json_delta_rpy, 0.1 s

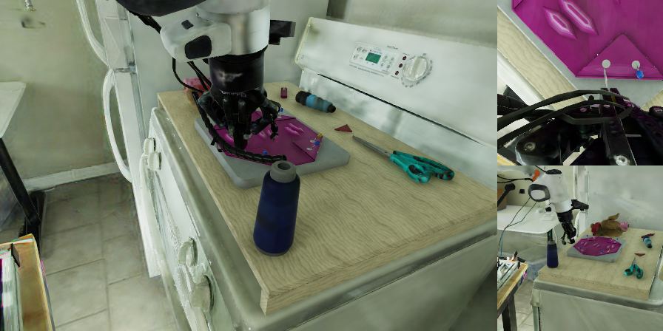R 472 -18 125, 20 16 -97, 57 -82 -2, 6. Camera 217 -372 348, 52 67 -53, 81 -59 5

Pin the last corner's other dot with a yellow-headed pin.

{"arm": {"grip": 0.00}}
